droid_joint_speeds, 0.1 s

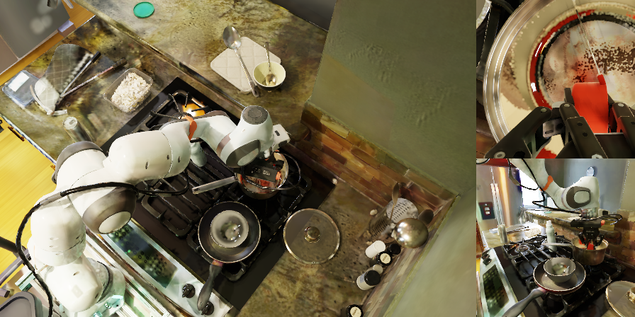R joints -8 21 -9 -108 -4 134 -34, 624 -195 103, 5 -12 -99, -34 93 -14, 30. Camera 153 -486 1297, 34 30 -89, 64 -77 -1

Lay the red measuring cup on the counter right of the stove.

[0.01, -0.21, 0.01, 0.16, -0.02, -0.37, -0.01, 1.00]
